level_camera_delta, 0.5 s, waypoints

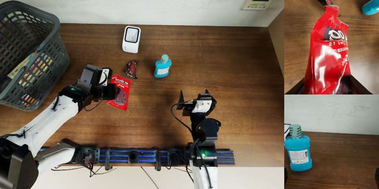R 221 660 269, 0 9 100, 100 -4 0, 96. L -113 722 301, 43 81 40, 90 -41 -14, 41. Camera 843, 1 93 37, 100 -1 0

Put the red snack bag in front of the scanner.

R500500500500500500500 L519539485493498490459
